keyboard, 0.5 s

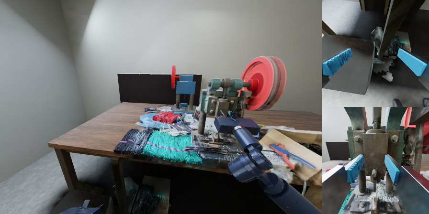R 365 220 579, 14 -15 98, 99 0 -14, 40. L -396 773 437, 3 69 72, 100 -3 -2, 92. Base. Camera 463, 0 31 95, 100 -1 0

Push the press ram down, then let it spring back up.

R> d4 r14 s11 x1
